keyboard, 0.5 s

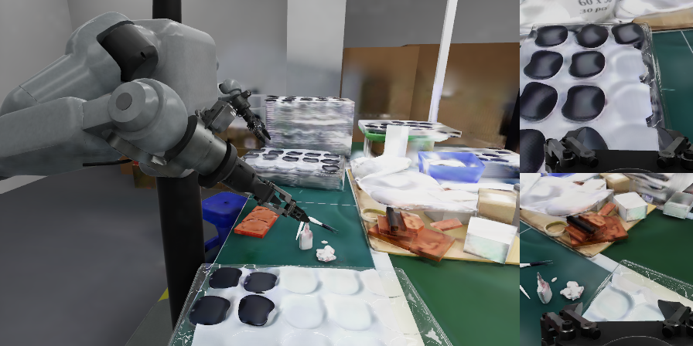R 60 244 524, 67 63 39, 50 0 -87, 89. L 32 289 1386, 61 76 -22, -31 -3 -95, 89. Camera 473, 0 31 95, 100 0 0

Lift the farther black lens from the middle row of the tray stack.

R> d33 r18 w67 k2 q9 j3 L> a41 f11 w57 i3 q6 j7
